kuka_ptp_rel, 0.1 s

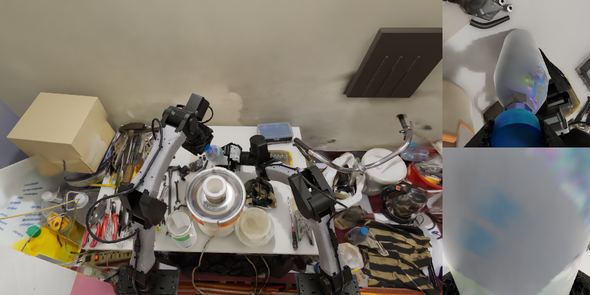R joints 27 135 86 26 -50 -37, 459 74 432, 18 95 -25, 94 -9 34, 70. L joints -23 120 135 -85 5 -79, 413 120 579, 28 -22 -94, 77 -54 35, 33. Camera -102 35 1326, 56 3 -82, 3 -100 -2

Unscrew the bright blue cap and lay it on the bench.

R: PTP_REL {A1 -0.03, A2 0.09, A3 0.16, A4 -0.10, A5 -0.02, A6 -0.01}
R: GRIP(55.4)
L: PTP_REL {A1 0.01, A2 0.00, A3 0.05, A4 -0.05, A5 0.00, A6 0.01}
L: GRIP(19.7)
